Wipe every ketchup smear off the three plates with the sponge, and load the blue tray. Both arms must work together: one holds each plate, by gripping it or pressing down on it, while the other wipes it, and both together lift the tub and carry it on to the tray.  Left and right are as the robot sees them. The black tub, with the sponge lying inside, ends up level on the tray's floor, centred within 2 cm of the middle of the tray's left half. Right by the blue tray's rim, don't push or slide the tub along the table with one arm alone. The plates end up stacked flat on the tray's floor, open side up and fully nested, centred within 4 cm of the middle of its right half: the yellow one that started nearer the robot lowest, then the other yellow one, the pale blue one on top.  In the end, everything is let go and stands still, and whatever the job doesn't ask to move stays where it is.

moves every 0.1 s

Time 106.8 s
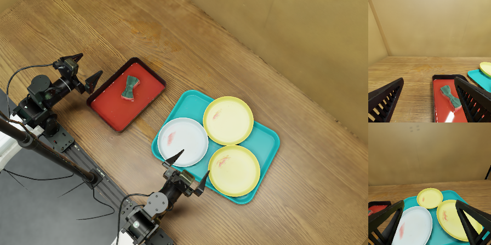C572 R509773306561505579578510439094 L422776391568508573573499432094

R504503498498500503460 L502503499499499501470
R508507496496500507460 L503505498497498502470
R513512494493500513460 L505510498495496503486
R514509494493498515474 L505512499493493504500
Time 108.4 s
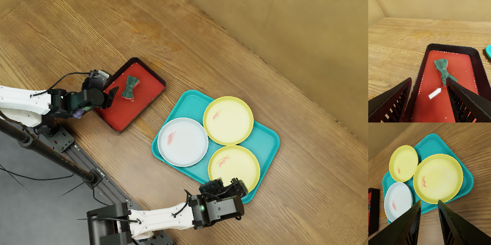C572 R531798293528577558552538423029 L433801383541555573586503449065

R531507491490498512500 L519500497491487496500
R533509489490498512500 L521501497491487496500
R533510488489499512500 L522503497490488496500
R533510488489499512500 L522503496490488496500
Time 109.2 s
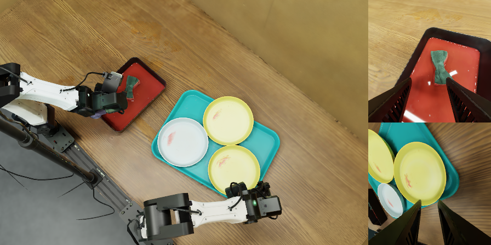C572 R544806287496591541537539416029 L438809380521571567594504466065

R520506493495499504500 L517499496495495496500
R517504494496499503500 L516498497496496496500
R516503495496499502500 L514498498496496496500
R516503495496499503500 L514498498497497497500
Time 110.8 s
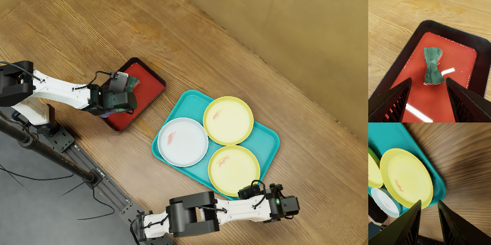C572 R551810284486593533533536413029 L443811379517577562596500473065

hold
hold
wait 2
R501508501 L505506506501499499500
R501514502501500499500 L508513511501499498500
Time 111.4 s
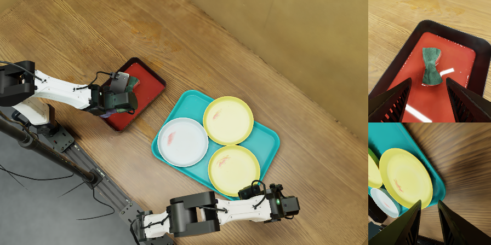C572 R552811284486594533534535413029 L445812379519576562596498473065

R499514502 L506512511
R494516503 L500512512
R490517503 L498513512
R489518504 L496514511
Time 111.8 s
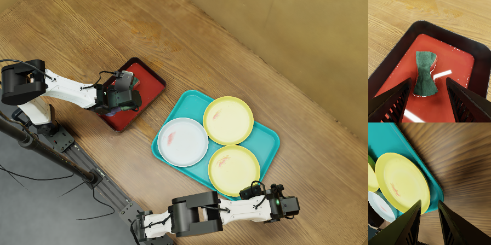C572 R554813285488594533535535413029 L448815382521575563596495474065

R489516504 L494514509500500503500
R490514504 L493513508500500503500
R490514504 L492514508500500504500
R489514505 L491514508500501504500
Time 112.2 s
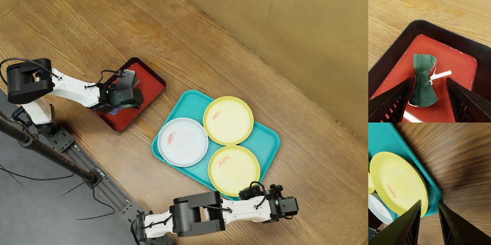C572 R554816285489594533535535413029 L450817384521574563597495474065

R489514505 L491514507500501504500
R488512505500501503500 L490512505500501504500
R489509506 L487511503499501505500
R489508505 L487509502499500504500
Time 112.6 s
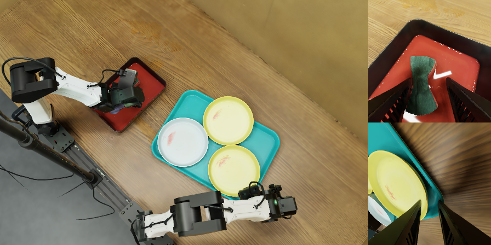C572 R553818285488594533534535413029 L451819386521574564596495474065

R490507504 L487508502499500504500
R490507504 L487508501499500504500
R490507504 L488508501499500504500
R492504503 L491506501
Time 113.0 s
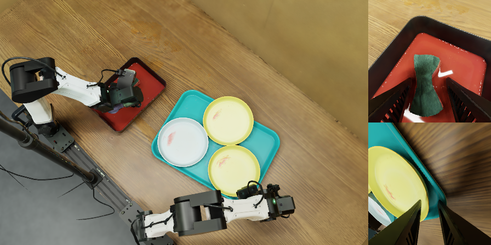C572 R551819286487593533533536413029 L448820386519575563596497474065

R496502502 L495504501
L497502500
hold
hold
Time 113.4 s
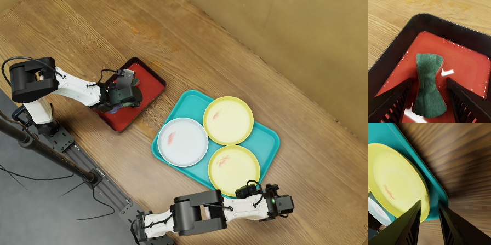C572 R551820286486593533533536413029 L447821386519576563596498474065

hold
R500499500500500500472 L500500500500500500460
R500499500500500500472 L500500500500500500460
R500499500500500500493 L500500500501500500460
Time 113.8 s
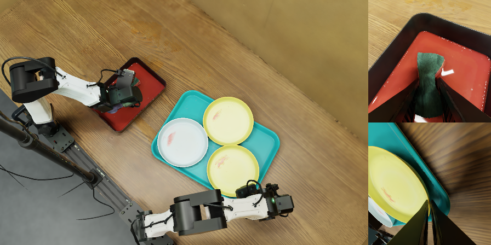C572 R551820286486593533533536413003 L447821386519576563596498474034

L500500500501500500467
L500500500501500500467
L500499500501500500467
L500490500501504500490
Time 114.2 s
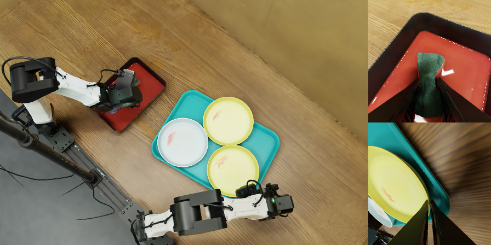C572 R551820286486593533533536412003 L447821386519576563596498473034

L500481500501508500490
L502467500501514499490
L505455500501519498490
L505464499501516499490
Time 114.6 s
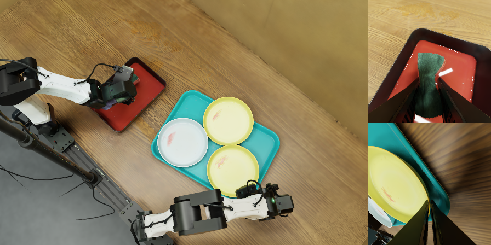C572 R551820286486593533533536412003 L447814386525575561593498464034

L510473493501517500490
L514480487500518501490
L525482479500520500490
L536482474501521498490
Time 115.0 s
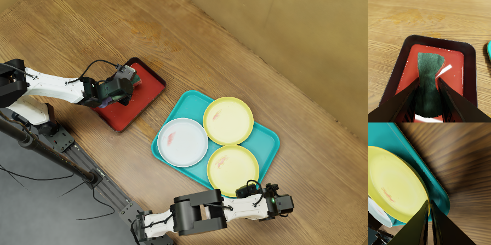C572 R551820286486593533533536412003 L450809383534575556585501447034

L536484476500518497490
L540484476500517496490
L542485474501518496490
L543485472500518496490
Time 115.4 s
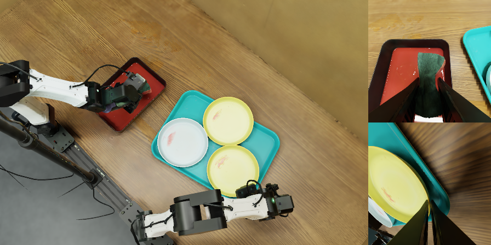C572 R551820286486593533533536412003 L460807376543575549574502433034

L544485472500518496490
L546485471500519496490
L544485471500518496490
L543485469500519497490
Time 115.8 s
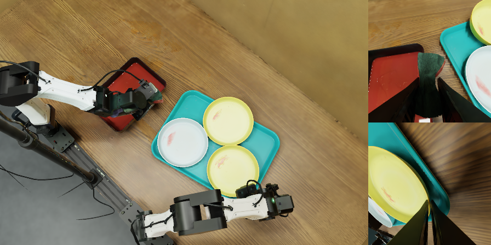C572 R551820286486593533533536413003 L471807368551575541561502421034

L544485468500520497490
L544484469500519496490
L544485468500520496490
L545486466500520496490
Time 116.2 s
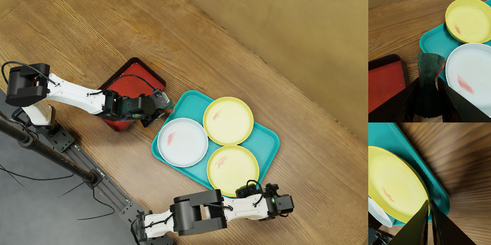C572 R551820286486593533533536413003 L482806360558575532546503411034

L542486467500520496490
L543486466499520496490
L544486465499521496490
L543486466499520496490
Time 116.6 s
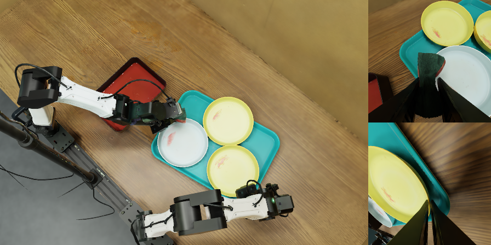C572 R551820286486593533533536413003 L493807352562575522529503404034

L542487464499521496490
L543487463499521496490
L541487464499520496490
L541487463499521497490
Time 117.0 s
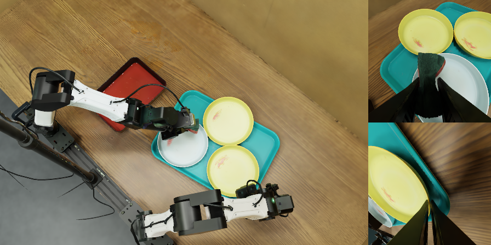C572 R551820286486593533533536413003 L503807345565575512514504401034

L540488462499522497490
L538489463499521497490
L537490462499521498490
L538491461499522498490
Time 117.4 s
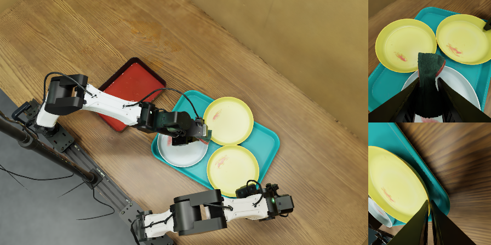C572 R551820286486593533533536413003 L515807335566575499494505400034

L537490462498521497490
L537490461498521497490
L537490460498522497490
L536489461498521496490
